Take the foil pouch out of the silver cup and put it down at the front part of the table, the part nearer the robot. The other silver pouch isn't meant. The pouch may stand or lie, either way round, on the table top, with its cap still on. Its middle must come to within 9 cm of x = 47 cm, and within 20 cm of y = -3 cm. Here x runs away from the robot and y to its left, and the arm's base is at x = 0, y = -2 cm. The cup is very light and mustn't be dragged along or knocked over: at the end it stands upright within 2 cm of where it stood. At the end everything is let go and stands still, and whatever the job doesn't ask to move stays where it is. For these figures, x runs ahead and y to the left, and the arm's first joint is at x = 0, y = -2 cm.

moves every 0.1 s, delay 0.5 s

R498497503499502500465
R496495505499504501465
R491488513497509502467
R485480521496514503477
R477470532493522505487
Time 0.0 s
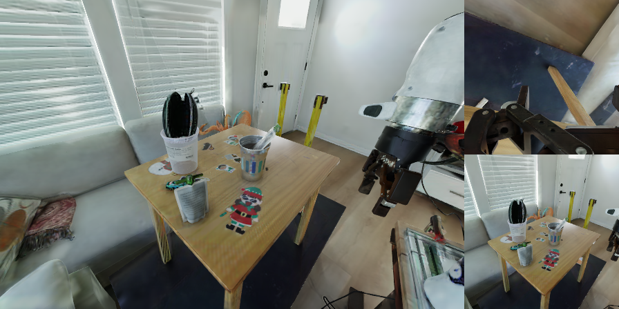C532 R575578319482597482467477408087e696499283

R471463539491527506500
R466458547489532507500
R462455552488535507500
R459456556487537507500
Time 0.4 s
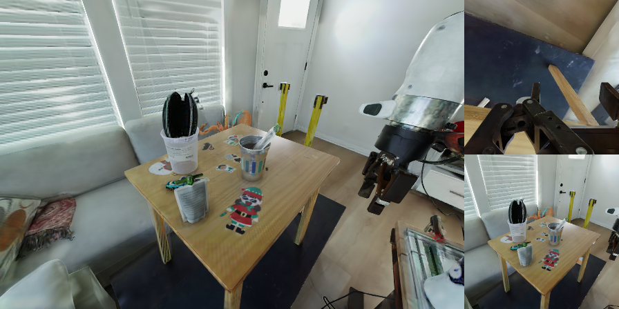C532 R575578320481597482465476409065e696499283

R457458558487537507500
R456462560487538507500
R455465562487538507500
R456470560487536507500
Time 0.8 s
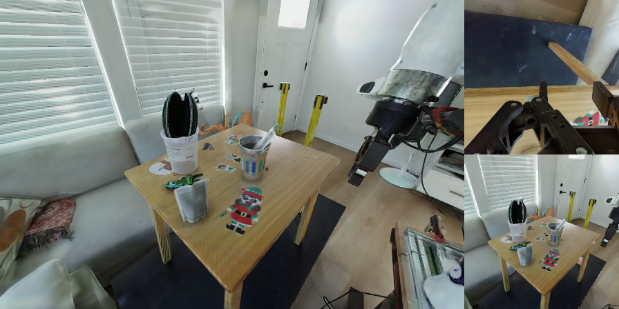C532 R567567331469593481444466424052e691496282

R457473559487534507500
R462479551489529506500
R467483544491525505500
R474488532493518503500
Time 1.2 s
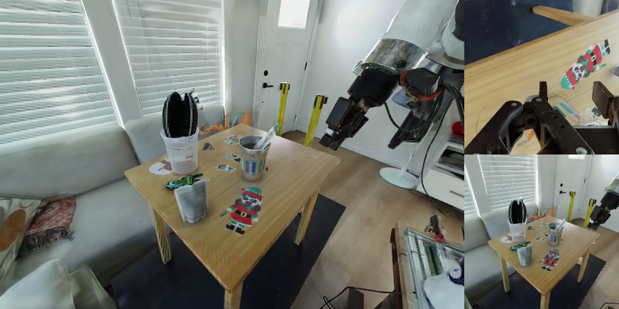C532 R556554347454588485425453454052e682491284

R480490523494514502500
R487493514496509501500
R492495509497505501500
R495497505498503501500
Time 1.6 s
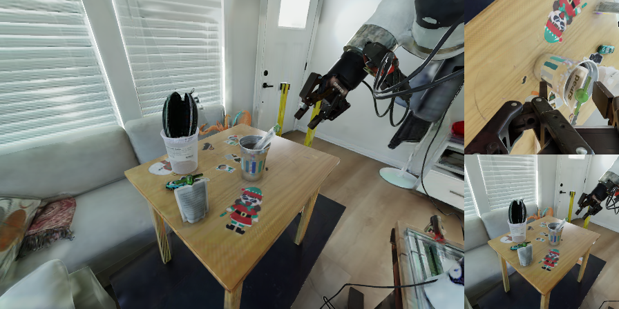C532 R545546363444583492419444485052e673488289

R496498504
R496499503
R496499503
R497499503
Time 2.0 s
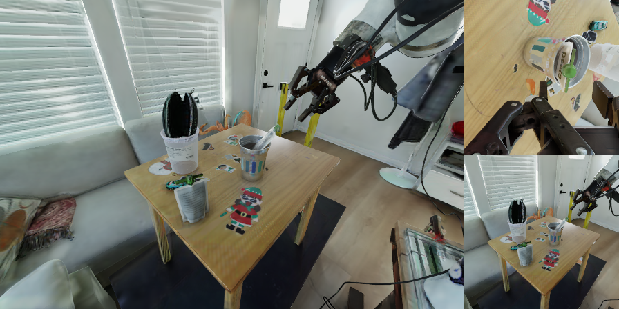C532 R540544369442581496419442498052e668486292

R498500502
hold
hold
hold
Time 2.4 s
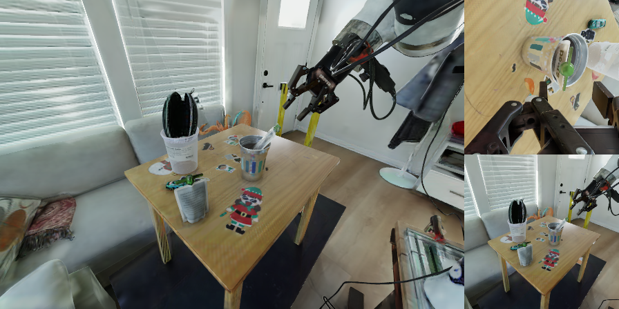C532 R540544370442581496419442499052e667486292

hold
hold
R498502498501502500500
R495506497501504500500
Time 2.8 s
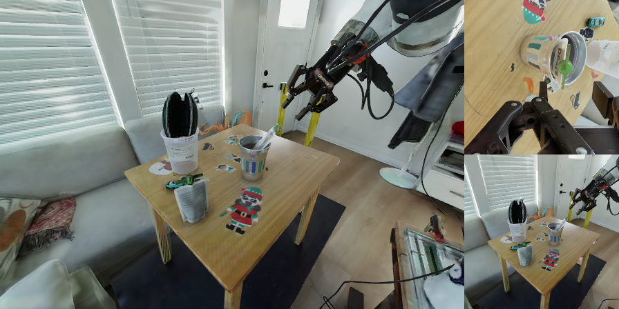C532 R539544370441581496419441501052e666486292

R489514494500509500500
R485523491500512500500
R484528492500511499500
R485530493500509499500
R488527497500505499500
R491525500500503499500
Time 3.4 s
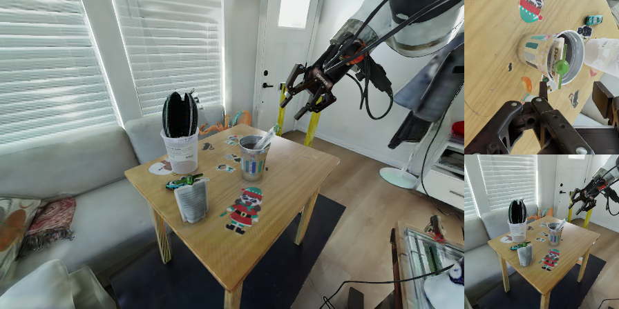C532 R538543370441581498419441503052e665486292

R494519501
R496514501
R498509499
R500505498
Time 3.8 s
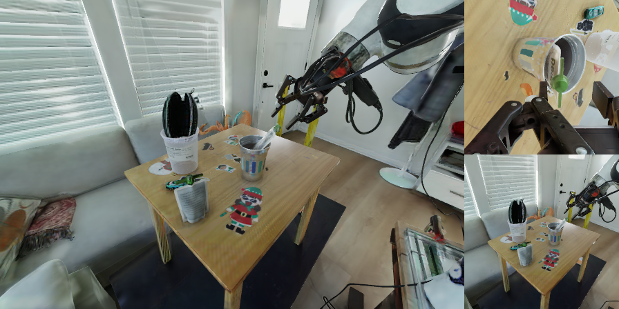C532 R532550368441581503420441511052e662485292

R501502497
R502501497
R502501497
R502501497
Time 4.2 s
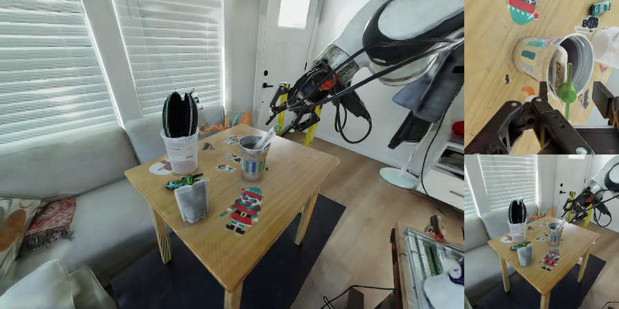C532 R529555369442581504420442513052e659485293

R502501497
R502501497
R502500497
R501500497
R501499497
R501499498
hold
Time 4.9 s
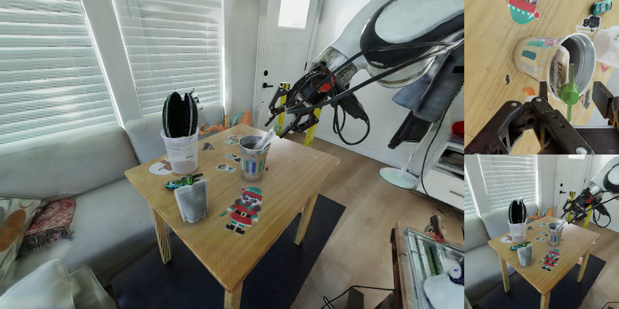C532 R529556369442581505420442513052e659485294

hold
hold
hold
hold
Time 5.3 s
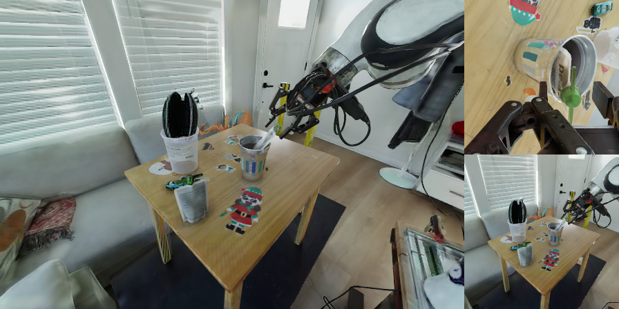C532 R529556368442581505420442513052e659485294

R500500501500500500460
R500500501500500500460
R500500501500500500460
R500500501500500500460
R499500501500500500470
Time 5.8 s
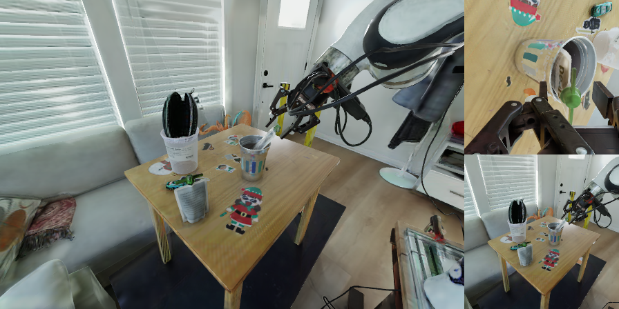C532 R529556368442581505420442513052e660485293

R499500500500499500479
R499500500500499500484
R499500500500500500484
R499500500500500500484
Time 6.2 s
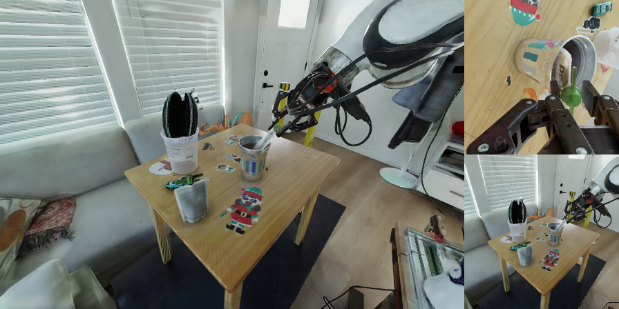C532 R529556368442581505420442513030e660485293

hold
hold
hold
hold
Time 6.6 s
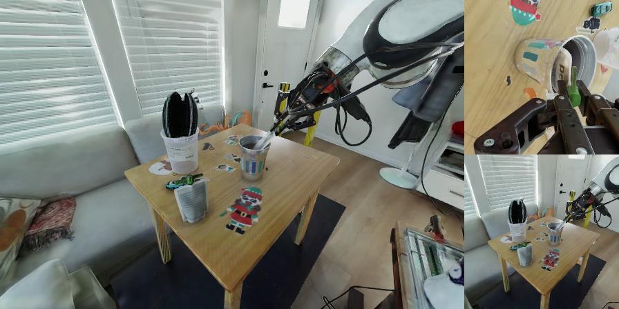C532 R529556368442581505420442513016e660485293

R500497500
R501494500
R505485500
R508476500
R515463500
R523454499
R528451499
R531453500
R527464501500501497490
R523475502500502496490
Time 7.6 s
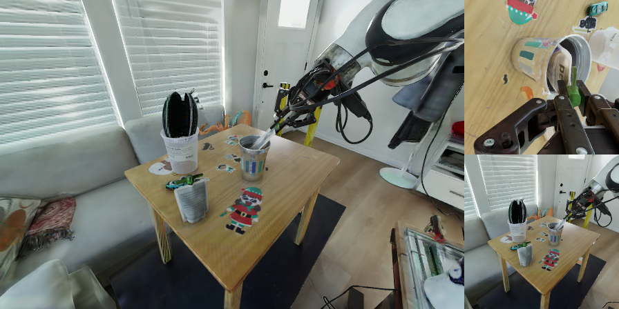C532 R529553368440580505421440512016e661485293

R517488502500502496490
R512496503500502495490
R510500503499502495490
R509502504499502495490
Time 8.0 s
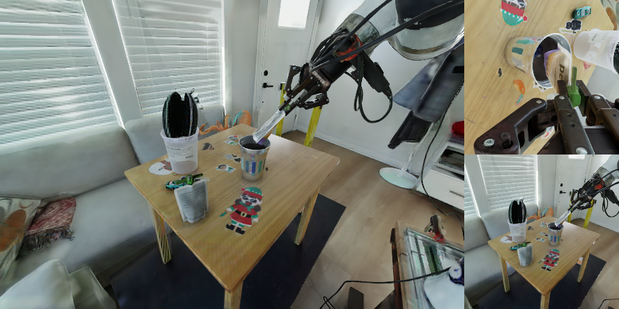C532 R533541367439579504422439511016e666486289

R509501504499502495490
R508501504500502495490
R506500504500502496490
R503499502
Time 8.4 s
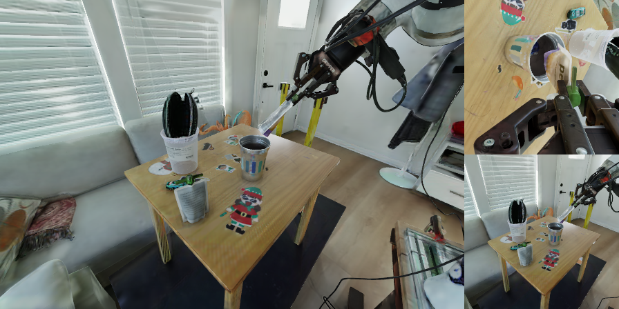C532 R537534367438578504422438511016e669487287

hold
hold
hold
hold
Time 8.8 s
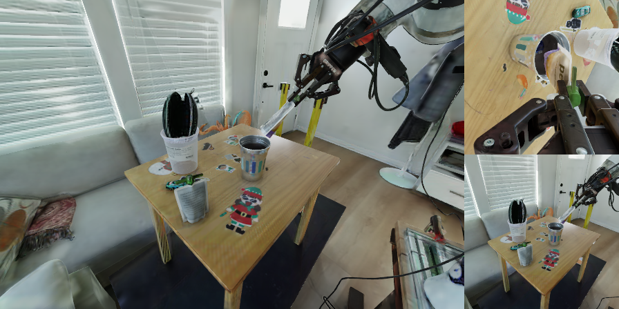C532 R539535367440580504421440512016e669487287

hold
hold
hold
R502501502500500498490
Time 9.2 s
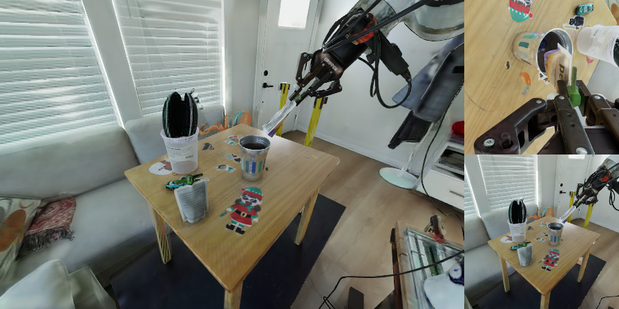C532 R539534368442581505420442513016e668487286

R504501502500500496490
R510501503499500490490
R515500503498500484490
R520505505498500478490
R522511507497500474490
R521527508497500472490
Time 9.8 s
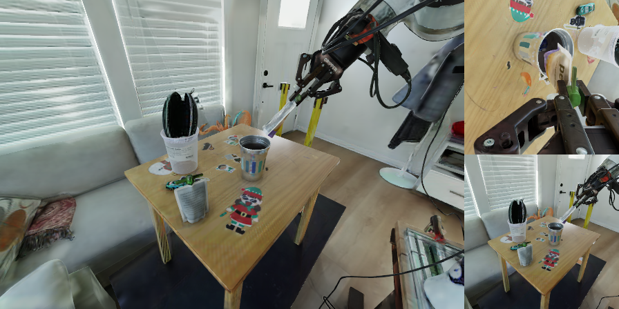C532 R540535368443582505419442513016e668487286

R519539509497500472490
R515554509497500475490
R512563507497499478490
R509562505498499483490
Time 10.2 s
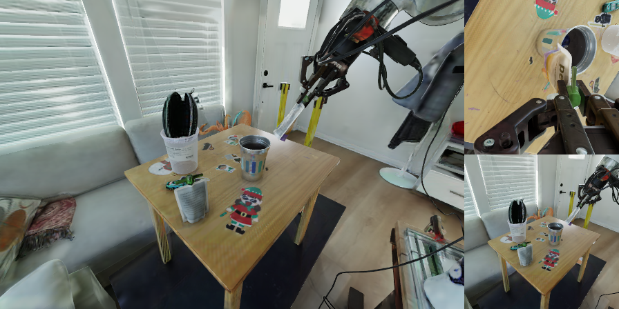C532 R546536368458591504410458513016e665486287

R507558502498499487490
R505546499499499492490
R503535498500499496490
R500523499
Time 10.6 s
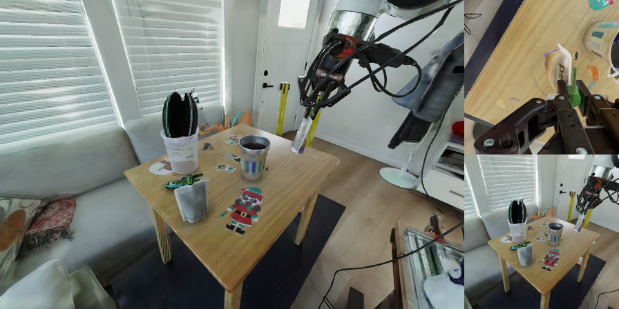C532 R553548370485599502402485515016e657485292

R498516499
R497510499502499503490
R497508499502499503490
R497506499502499503490
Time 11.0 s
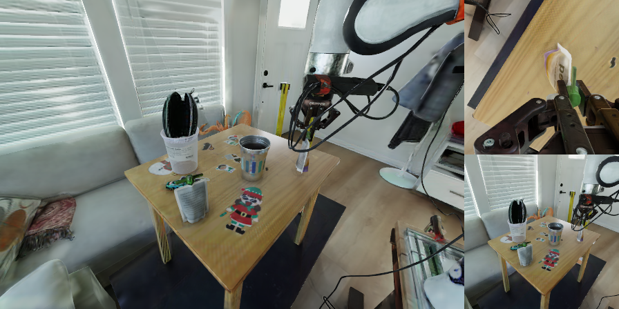C532 R556565372501600498401501515016e650484298

R497505498502499503490
R497504498502499503490
R497504498502499502490
R497504498502499502490
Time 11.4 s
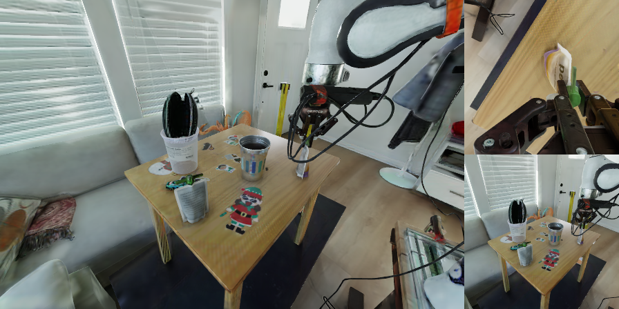C532 R557569372502600498401503515016e649484299

R498504497
R500504497
R501504497
R501504498
R501504498
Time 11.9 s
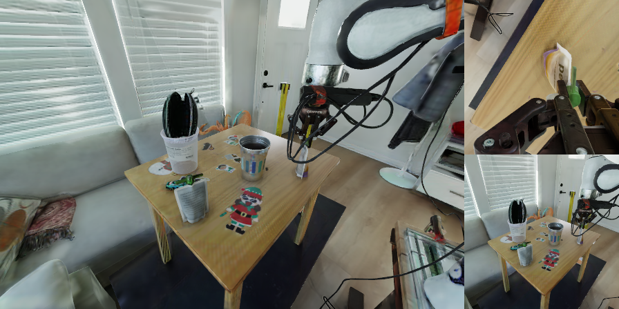C532 R556570372502600499401502515015e649484299

R500504498
R500504498
R500503498499499500537
R500503498499499500537
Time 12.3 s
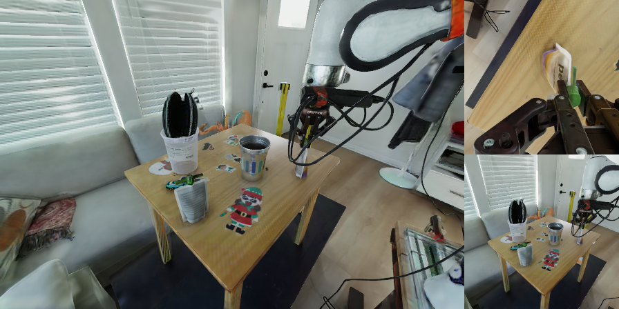C532 R556570372500600500401500515016e650484298

R500503498499499500537
R499499499499499500528
R498490500500499500519
R497484501500499501510
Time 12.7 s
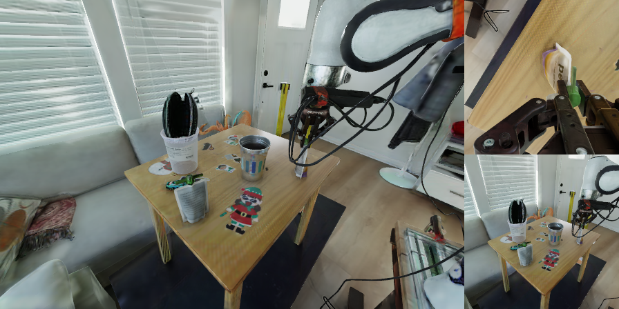C532 R556570372500600501401500515016e650484298

R497469501
R498457500
R501447499
R502442498
